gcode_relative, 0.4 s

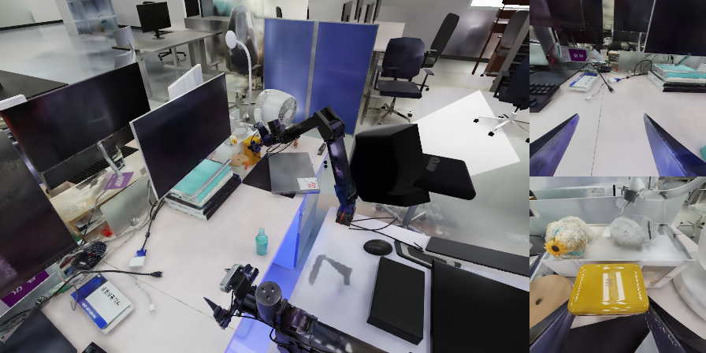R 531 -471 111, 85 -13 -51, -15 -99 0, 83. L 244 287 140, 99 -7 -13, -6 -99 8, 88. Camera -49 594 825, 35 -71 -61, -90 -44 0

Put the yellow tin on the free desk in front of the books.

T1 G91 G1 X-56.1 Y21.1 Z39.5 A0.0 B0.5 C4.6 S41.8
